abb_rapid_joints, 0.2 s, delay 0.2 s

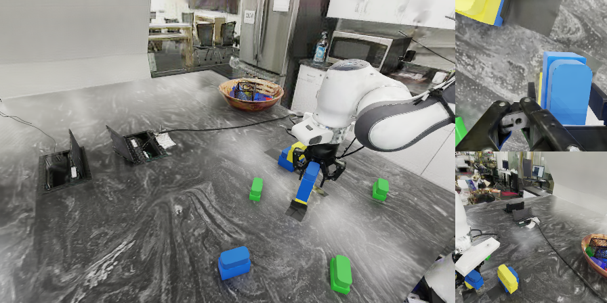R joints 4 -12 0 -148 -7 135 -87, 429 12 51, 0 -9 -100, -100 -7 1, 58. Camera 385 574 497, 43 -69 -58, -83 -55 4
MoveAbsJ [4.0,-11.8,-0.1,-147.5,-7.2,135.0,-86.6], vmax, fine, tool0;
g_MoveTo 57.8;

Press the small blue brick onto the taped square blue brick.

MoveAbsJ [4.0,-12.3,-0.1,-147.1,-7.1,134.2,-86.9], vmax, fine, tool0;
g_MoveTo 57.5;
